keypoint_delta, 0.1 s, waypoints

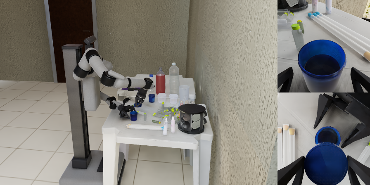R -10 700 1672, -38 93 3, 11 1 99, 59. L -47 803 1688, 72 24 -65, -67 0 -75, 82. Camera 832, 0 34 94, 100 0 0

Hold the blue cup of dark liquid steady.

R496514511512501492489500480 L505504496495500496502499502
